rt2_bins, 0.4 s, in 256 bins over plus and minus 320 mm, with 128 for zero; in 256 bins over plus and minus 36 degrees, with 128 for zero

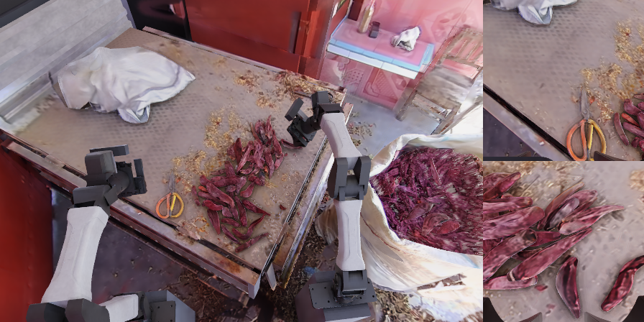R 557 -286 78, 38 45 -80, 81 -59 5, 48. L 337 306 215, 72 -1 -69, 0 -100 2, 73. Camera -127 -5 971, 57 -4 -82, -10 -99 -3

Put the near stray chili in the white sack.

0 128 128 129 128 127 128 90 128 128 128 128 128 128 4
